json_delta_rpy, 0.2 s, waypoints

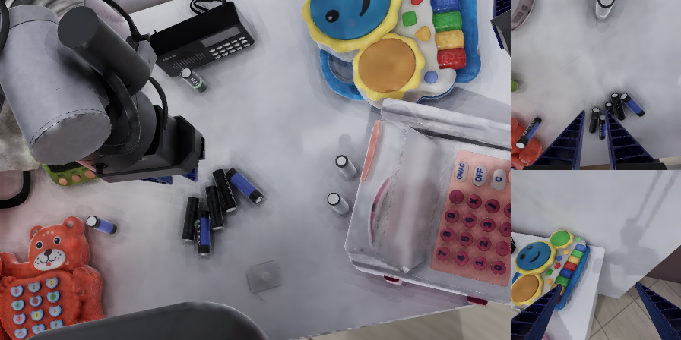R 436 -326 152, 78 20 -59, 25 -97 0, 103. L 363 95 43, 0 -1 -100, -13 -99 1, 29. Camera 93 -200 835, 30 24 -92, -16 -94 -30

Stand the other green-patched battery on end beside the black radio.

{"left": {"position": {"x": -11.9, "y": 0.9, "z": 7.6}, "rotation": {"roll": 1.5, "pitch": 7.9, "yaw": -1.4}, "grip": 0.29}}
